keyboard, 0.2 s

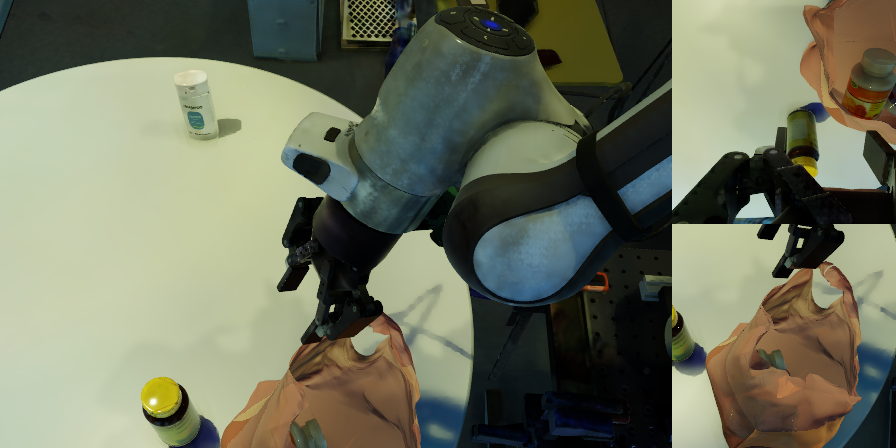R -35 638 311, -41 89 -20, 41 -2 -91, 59. Camera 815, 0 84 54, 100 0 0

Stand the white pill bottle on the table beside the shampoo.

> d9 f10 s18 k2 e2 j2
